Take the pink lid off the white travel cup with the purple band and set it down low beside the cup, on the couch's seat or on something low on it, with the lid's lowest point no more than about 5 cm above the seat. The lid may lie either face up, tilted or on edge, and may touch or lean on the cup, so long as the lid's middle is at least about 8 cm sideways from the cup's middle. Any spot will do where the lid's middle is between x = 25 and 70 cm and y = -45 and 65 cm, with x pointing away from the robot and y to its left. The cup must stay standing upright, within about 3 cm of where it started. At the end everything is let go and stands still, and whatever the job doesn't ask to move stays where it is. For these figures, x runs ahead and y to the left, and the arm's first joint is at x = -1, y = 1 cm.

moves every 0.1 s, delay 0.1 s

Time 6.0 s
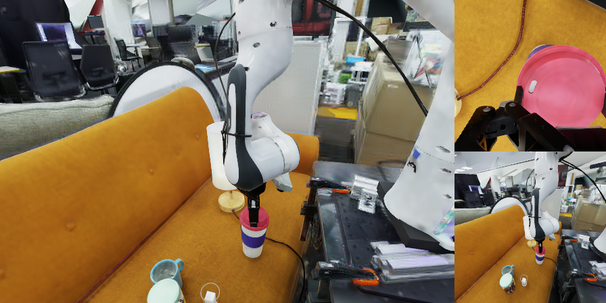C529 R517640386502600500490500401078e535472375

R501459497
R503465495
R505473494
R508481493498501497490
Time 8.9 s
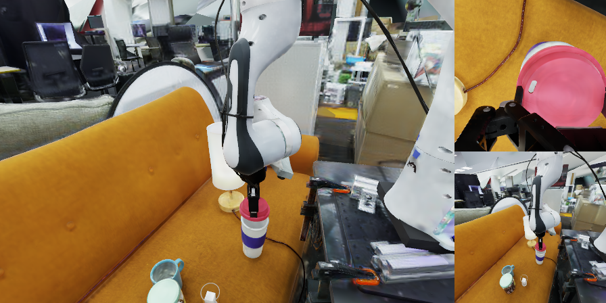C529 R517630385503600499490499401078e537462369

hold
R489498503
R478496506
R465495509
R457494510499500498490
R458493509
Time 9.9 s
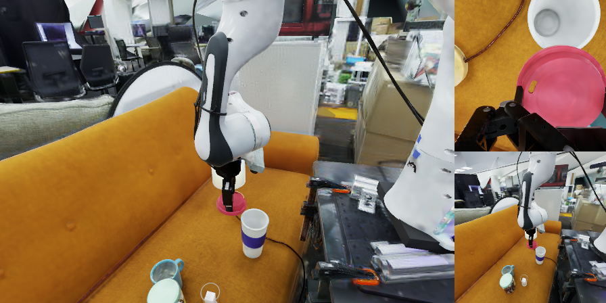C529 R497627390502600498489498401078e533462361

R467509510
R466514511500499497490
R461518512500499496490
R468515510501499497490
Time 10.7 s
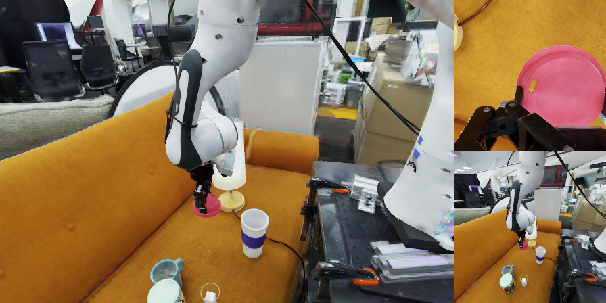C529 R477635395502600496489497401078e525475358

R481535508501499497490
R484539507501499497490
R483544506501499497490
R487536506501499497490
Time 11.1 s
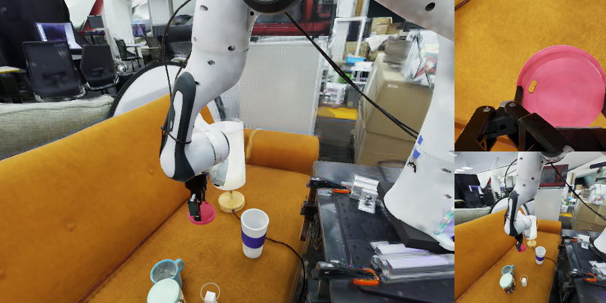C529 R473644396503600496489496401078e522485359

R489539505501499497490
R490541505501499497490
R491546505
R492537505
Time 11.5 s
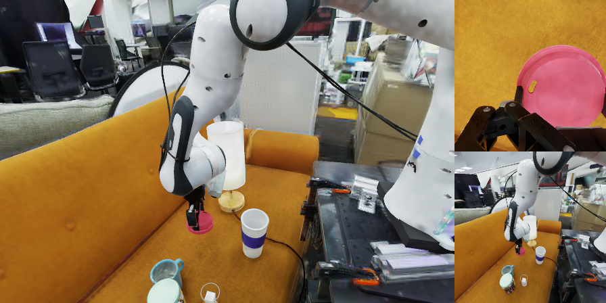C529 R470656396504600496489496401078e520496359

R494539505
R494542505
R495536505
R495536505
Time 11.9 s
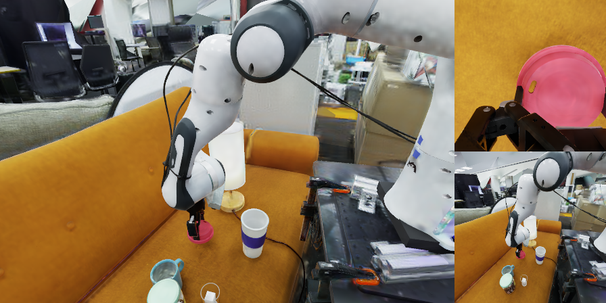C529 R470667396505600496489496401078e520508360

R496535505
R495529505
R495525505
R495517505
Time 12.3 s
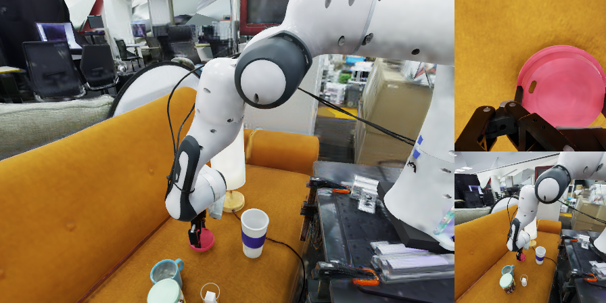C529 R470677396505600496489497401078e521518360

R496511505
R496506505
R497503504
R498501504501499499514
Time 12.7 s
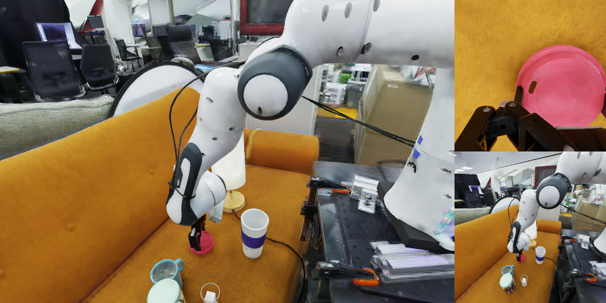C529 R469680397505600496489496401078e522522360

R498501504501499499511
R498495504501499499511
R499489504501499499505
R500476502
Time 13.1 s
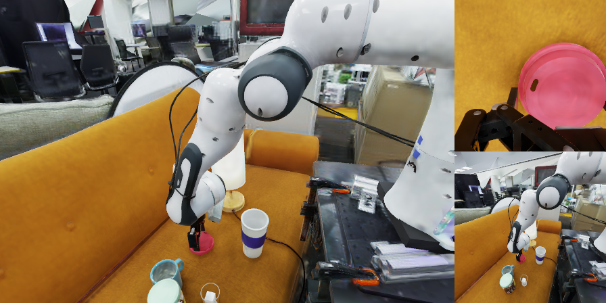C529 R468680397505600496489497401089e522522360

R501462500
R503450499
R507442497
R510445495
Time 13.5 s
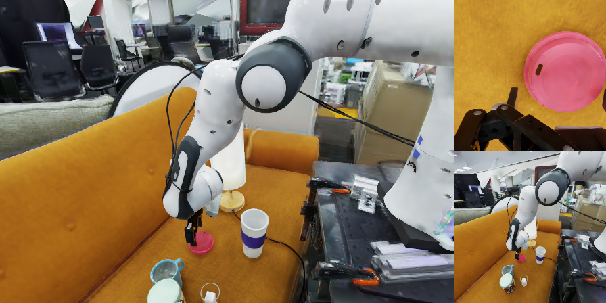C529 R466674399503600497489498401089e521517360

R514451493500499497500
R516465492500498497500
R516477491500498497500e499469498
R515485492500497497500
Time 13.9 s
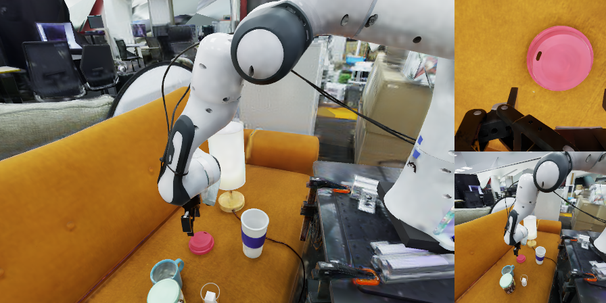C529 R465663400503600497487497401089e520507361

R513489492500498497500
R510490492
R509490493
R508491493
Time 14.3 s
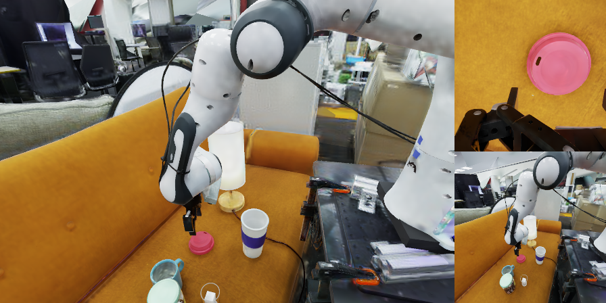C529 R467662399505600497489498401089e520505361

R508493494
R507497495
R505500497
R502502499
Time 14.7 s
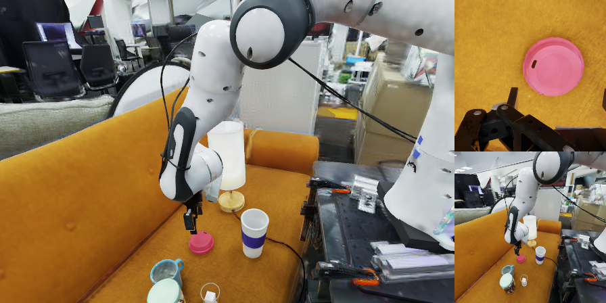C529 R469659398506600497489497401089e520501360

R499503501
R498503502
R497502502
R497502502
R497502503
R497502502
R498502502
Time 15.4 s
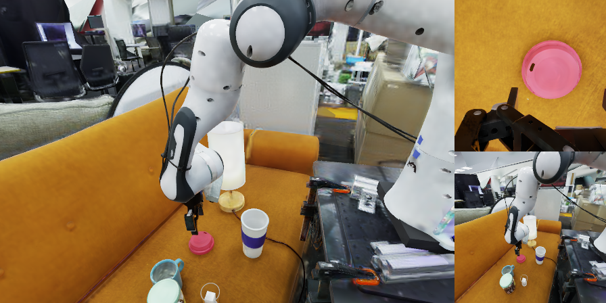C529 R469659397506600497489497401089e520501360

R498503502
R498503501
R498503501
R498503501
R499503501
R499502501
hold
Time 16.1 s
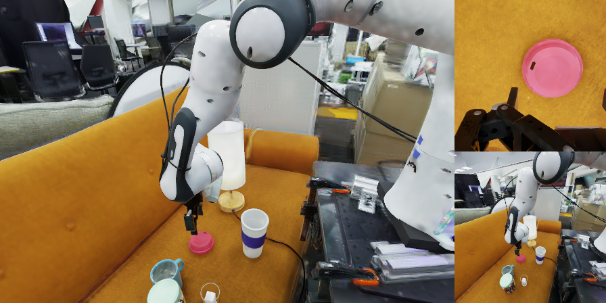C529 R469660397506600497489498401089e520501360

hold
hold
hold
hold
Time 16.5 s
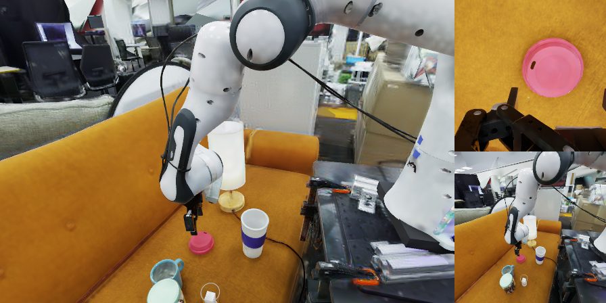C529 R468660398506600497489498401089e520502360

hold
hold
hold
hold
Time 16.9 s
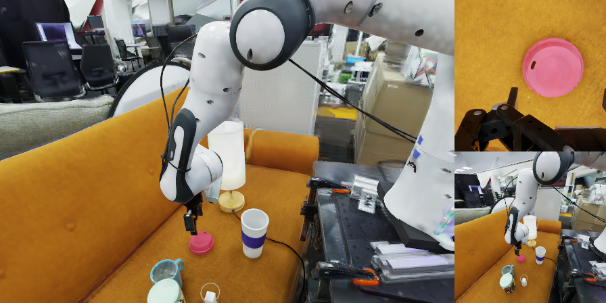C529 R468660398506600497489498401089e520502360

hold
hold
hold
hold
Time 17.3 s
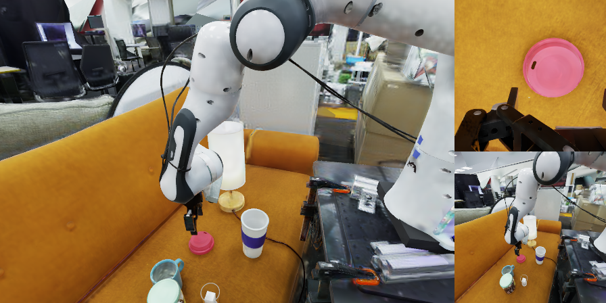C529 R468660398506600497489498401089e520502360

hold
hold
hold
hold
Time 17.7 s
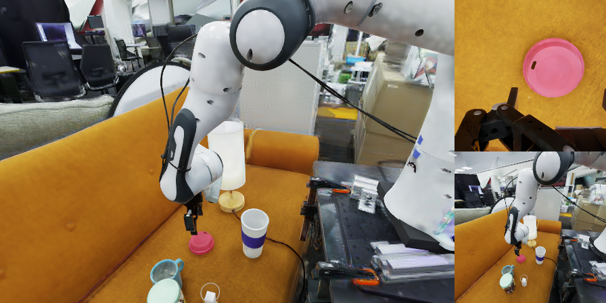C529 R468660398506600497489498401089e520502360

done
